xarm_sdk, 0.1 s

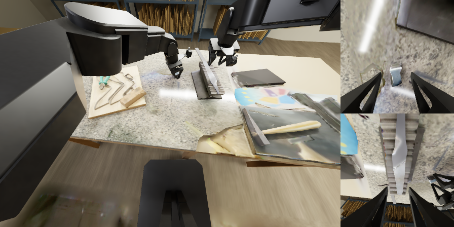R 652 -186 133, 18 0 -98, -6 100 -1, 45. L 719 -10 24, 7 -22 -97, -95 -33 0, 66. Base. Camera 220 26 406, 50 0 -87, -1 -100 0
right.set_servo_cartesian([651.7, -186.0, 133.4, -179.5, 10.5, -176.7])
right.set_gripper_position(382)
left.set_servo_cartesian([718.8, -10.1, 23.8, 179.8, -13.4, -70.9])
left.set_gripper_position(562)
base.move(0.0, 0.0, 0.0)

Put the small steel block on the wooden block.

right.set_servo_cartesian([650.6, -186.1, 136.0, -179.5, 10.1, -176.9])
right.set_gripper_position(393)
left.set_servo_cartesian([720.9, -11.0, 24.3, 180.1, -13.6, -71.0])
left.set_gripper_position(557)
